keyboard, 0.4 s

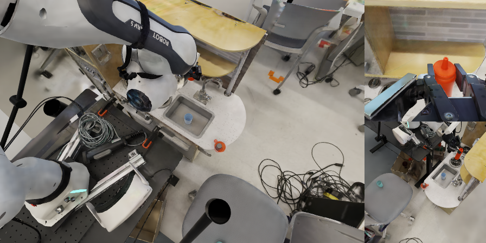R 38 531 463, 42 48 77, 88 0 -48, 32. Camera 888, 0 92 38, 100 0 0

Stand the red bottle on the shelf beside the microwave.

> d20 f6 w33 x32
